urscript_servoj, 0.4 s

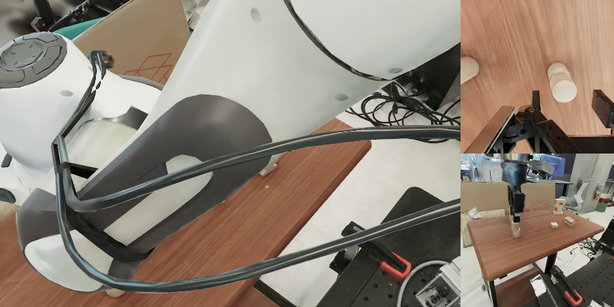R joints 15 23 4 -121 -3 143 -58, 549 187 83, -1 0 -100, -98 20 1, 59. Camera 199 333 749, 41 -45 -79, -74 -67 0
servoj([0.2614, 0.3934, 0.0642, -2.1078, -0.0570, 2.5009, -1.0089])
rq_move(83)

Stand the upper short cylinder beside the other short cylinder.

servoj([0.2635, 0.4572, 0.0600, -2.1155, -0.0666, 2.5756, -1.0003])
rq_move(81)
